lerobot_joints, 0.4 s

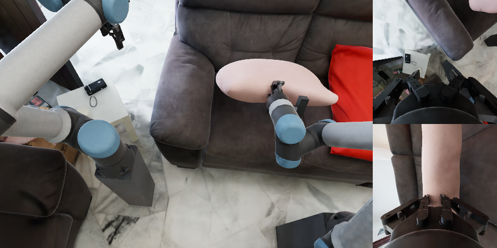R joints -150 -73 133 -208 -118 108, 402 -65 763, 87 16 -47, -46 -4 -88, 25. L joints -203 -116 115 -90 -89 18, 326 528 915, 1 1 -100, -49 -87 -1, 85. Camera -225 84 1492, 46 15 -88, 29 -96 -1
{"right_j1.pos": -150.1, "right_j2.pos": -73.5, "right_j3.pos": 133.3, "right_j4.pos": -208.3, "right_j5.pos": -117.7, "right_j6.pos": 108.2, "right_grip.pos": 30, "left_j1.pos": -202.9, "left_j2.pos": -116.3, "left_j3.pos": 115.3, "left_j4.pos": -89.7, "left_j5.pos": -89.3, "left_j6.pos": 18.3, "left_grip.pos": 100}

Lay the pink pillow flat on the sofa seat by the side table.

{"right_j1.pos": -151.4, "right_j2.pos": -36.0, "right_j3.pos": 126.3, "right_j4.pos": -262.4, "right_j5.pos": -120.5, "right_j6.pos": 96.8, "right_grip.pos": 5, "left_j1.pos": -202.9, "left_j2.pos": -116.3, "left_j3.pos": 115.3, "left_j4.pos": -89.7, "left_j5.pos": -89.3, "left_j6.pos": 18.3, "left_grip.pos": 100}
